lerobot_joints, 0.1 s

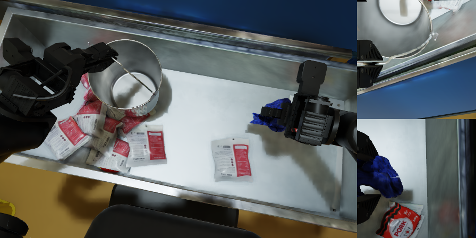R joints -25 -58 35 -117 -125 44 -75, 409 -249 258, 31 -1 -95, -2 -100 1, 60. L joints 16 56 6 -148 139 -18 63, 432 228 409, 64 -32 -70, 62 -32 72, 8. Camera 159 3 991, 24 5 -97, 19 -98 0
{"right_j1.pos": -24.7, "right_j2.pos": -58.2, "right_j3.pos": 35.1, "right_j4.pos": -117.1, "right_j5.pos": -125.0, "right_j6.pos": 43.6, "right_j7.pos": -74.7, "right_grip.pos": 55, "left_j1.pos": 15.7, "left_j2.pos": 55.9, "left_j3.pos": 6.1, "left_j4.pos": -148.0, "left_j5.pos": 139.2, "left_j6.pos": -18.2, "left_j7.pos": 63.2, "left_grip.pos": 7}

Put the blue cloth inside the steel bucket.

{"right_j1.pos": -23.7, "right_j2.pos": -59.9, "right_j3.pos": 34.8, "right_j4.pos": -121.7, "right_j5.pos": -126.2, "right_j6.pos": 35.6, "right_j7.pos": -78.4, "right_grip.pos": 53, "left_j1.pos": 7.5, "left_j2.pos": 56.0, "left_j3.pos": -1.9, "left_j4.pos": -146.2, "left_j5.pos": 139.8, "left_j6.pos": -16.0, "left_j7.pos": 64.3, "left_grip.pos": 0}
